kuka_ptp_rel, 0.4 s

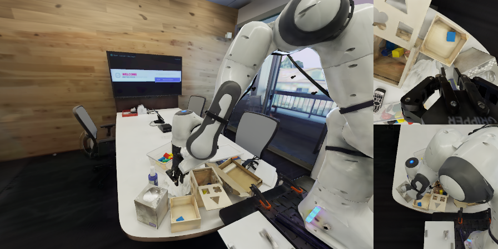R joints 45 28 1 -131 -8 163 38, 374 392 185, 6 2 -100, -24 97 1, 25. Camera -106 577 656, 86 -39 -34, -41 -91 2

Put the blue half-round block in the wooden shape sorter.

PTP_REL {A1 1.91, A2 -0.22, A3 1.15, A4 -0.60, A5 1.13, A6 -0.89, A7 2.80}
GRIP(24.6)
